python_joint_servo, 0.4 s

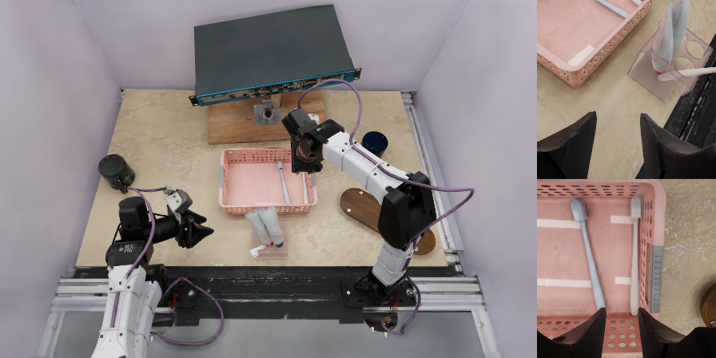R joints 35 103 89 -55 14 30, 332 -99 136, 40 0 -92, 3 -100 1, 28. L joints 5 26 19 -31 59 19, 160 177 133, 47 -82 -34, -79 -56 25, 42. Camera -160 17 970, 48 -1 -88, 0 -100 1
right.servo_j([0.606, 1.796, 1.550, -0.959, 0.245, 0.532])
right.gripper.move(0.028)
left.servo_j([0.094, 0.460, 0.332, -0.540, 1.030, 0.331])
left.gripper.move(0.042)

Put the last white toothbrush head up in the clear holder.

right.servo_j([0.659, 2.099, 1.832, -1.212, 0.411, 0.587])
right.gripper.move(0.014)
